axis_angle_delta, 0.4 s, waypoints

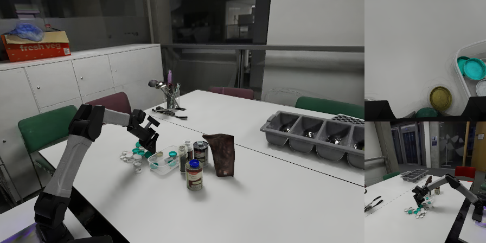R 541 170 28, 63 -16 -76, -26 -97 -1, 34. Camera -49 -652 640, 65 64 -41, 68 -73 -6

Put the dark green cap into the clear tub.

position: 0.8 -0.8 5.7; rotation: 0.36 -0.93 0.00 2.5; gripper: 2.6
